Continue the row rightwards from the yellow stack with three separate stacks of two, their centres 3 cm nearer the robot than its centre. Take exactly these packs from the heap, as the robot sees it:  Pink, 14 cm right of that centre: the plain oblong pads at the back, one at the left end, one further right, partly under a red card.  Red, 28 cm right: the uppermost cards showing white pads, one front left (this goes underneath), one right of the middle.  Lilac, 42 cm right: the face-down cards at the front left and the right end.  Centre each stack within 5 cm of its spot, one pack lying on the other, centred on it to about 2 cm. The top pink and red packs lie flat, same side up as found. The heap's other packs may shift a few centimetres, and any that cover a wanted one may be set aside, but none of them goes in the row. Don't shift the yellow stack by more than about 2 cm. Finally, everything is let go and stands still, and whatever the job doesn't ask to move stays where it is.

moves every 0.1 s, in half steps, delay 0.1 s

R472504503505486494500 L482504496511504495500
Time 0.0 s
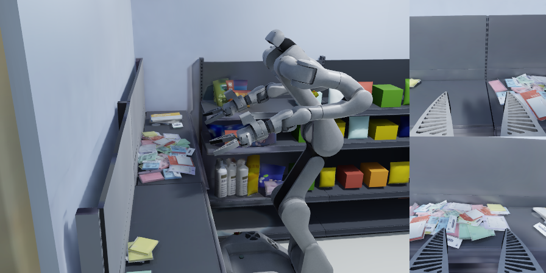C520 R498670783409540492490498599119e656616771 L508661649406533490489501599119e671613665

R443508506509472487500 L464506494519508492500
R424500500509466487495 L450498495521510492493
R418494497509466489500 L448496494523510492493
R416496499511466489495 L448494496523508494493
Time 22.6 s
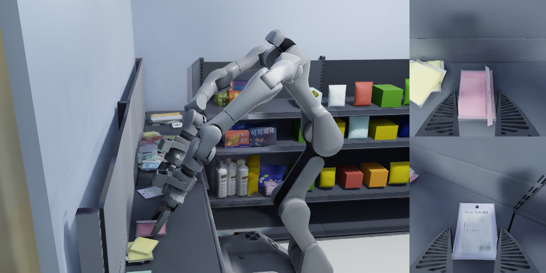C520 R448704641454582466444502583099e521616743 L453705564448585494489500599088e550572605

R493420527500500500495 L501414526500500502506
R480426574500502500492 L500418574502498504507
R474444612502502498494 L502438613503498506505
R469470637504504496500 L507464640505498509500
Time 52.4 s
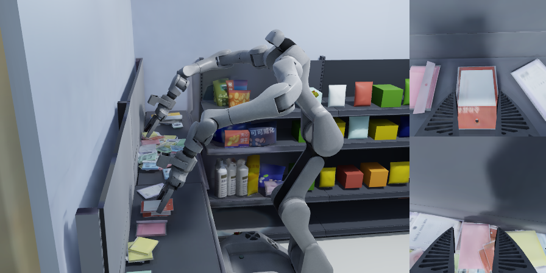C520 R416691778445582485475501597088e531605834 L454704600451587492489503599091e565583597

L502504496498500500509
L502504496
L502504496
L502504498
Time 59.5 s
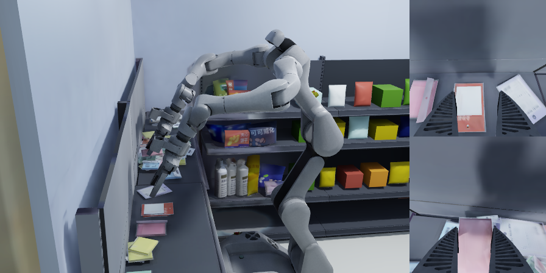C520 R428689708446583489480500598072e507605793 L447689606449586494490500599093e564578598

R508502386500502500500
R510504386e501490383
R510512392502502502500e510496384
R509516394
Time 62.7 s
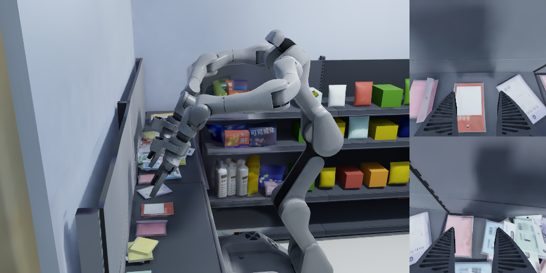C520 R434691685447584490479498598086e505599771 L447689607450586494489501599093e563579598

R496458634496496500500 L480512631
R496460634498496500500 L482516631502498502500
R499466637498494500500 L480516631
R502468635498494500500 L482518633500498500500e440544534
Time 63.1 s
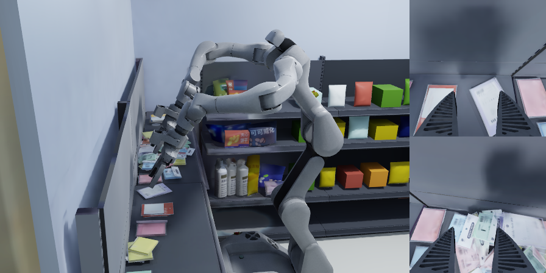C520 R436685715448585486474500597086e507587802 L442690633448585492486500599093e553584603

R504468635498496500500e555458621 L482516633500496500500e437548542
R504466633498494500500e566464612 L489526638
R500460631498494500500 L487520637502498500500
R502464635498496500500 L483516635502496502500
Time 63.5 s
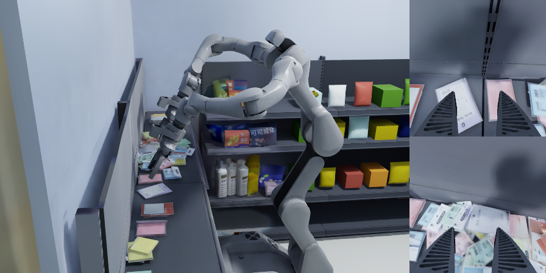C520 R438682739450585484470500595086e516581822 L440694655449585491484501599093e542589610

R499474580 L473488580501498506500
R495482526 L467466529501500508500
R496492498 L488488501
R498494496
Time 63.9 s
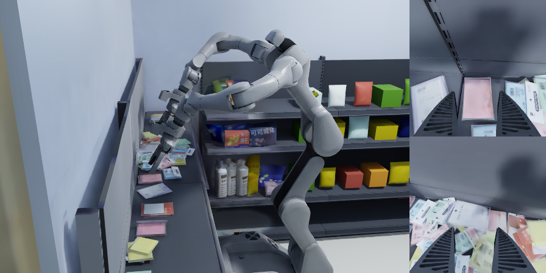C520 R438678753450585483469501595086e526580833 L437694669447585491483500599093e532585618

R498494496
R498494496
R498496498
hold
hold
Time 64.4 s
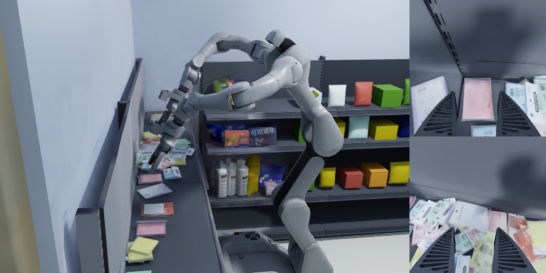C520 R438678753450585483469501595086e526580833 L437694669447584491483500599093e532585618

hold
L502512502
L502524502
L504532502
L504534502e486496515
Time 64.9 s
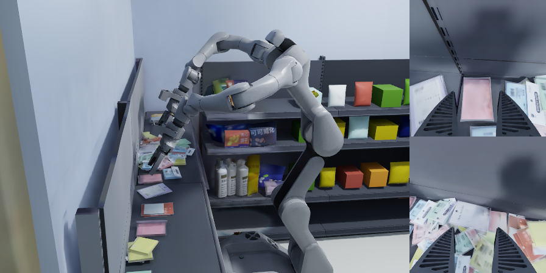C520 R438678753450585483469501595086e526580833 L437696669447584491483500598093e532586619

L504528502e486488517
L490504503
L492504501
L500514500
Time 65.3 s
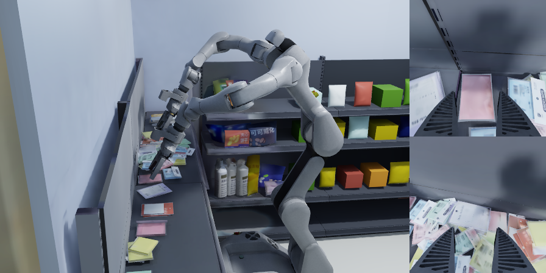C520 R438678753450585483469501595086e526580833 L437701670447584491483500598093e530586621

L502518500e489492513
L502520500e486488517
L492502503
L492500501
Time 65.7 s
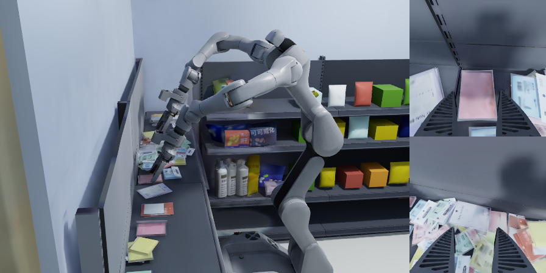C520 R438678753450585483469501595086e526580833 L438705669448585491483500599093e528585623

L500506500
L500506500e491486511
L502504500500500500495e491486511
L500500500500500500500
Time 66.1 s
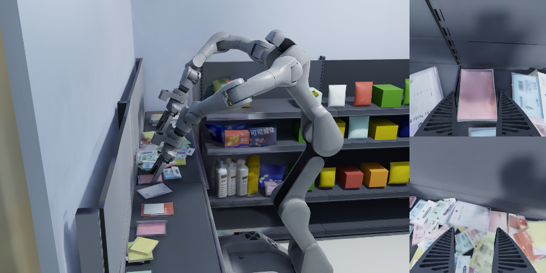C520 R438678753450585483469501595086e526580833 L438706669448585491482500598091e528584624

L500500500500500500504
L498496502500500500506
L498496502
hold
